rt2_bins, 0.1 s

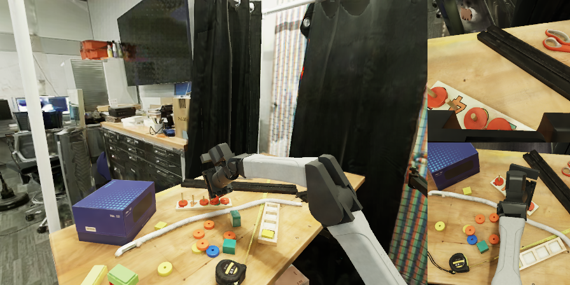R 598 -48 40, 76 -23 -61, -27 -96 2, 34. Camera 66 440 447, 71 -66 -25, -69 -73 -4

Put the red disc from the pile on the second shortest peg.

0 128 128 128 127 127 128 96
